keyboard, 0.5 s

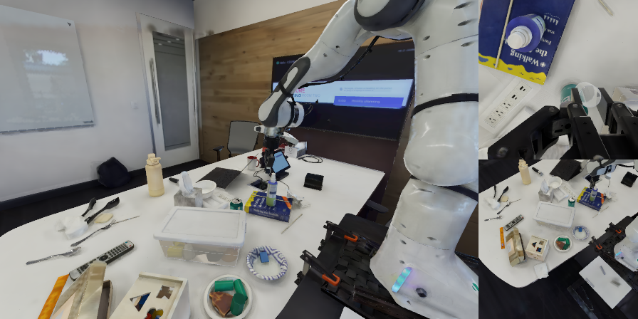R 142 336 844, -5 100 1, 0 1 -100, 23. Camera 621, 1 32 95, 100 -3 0

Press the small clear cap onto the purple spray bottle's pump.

> d29 r3 w44 i1 q6 j1 x22
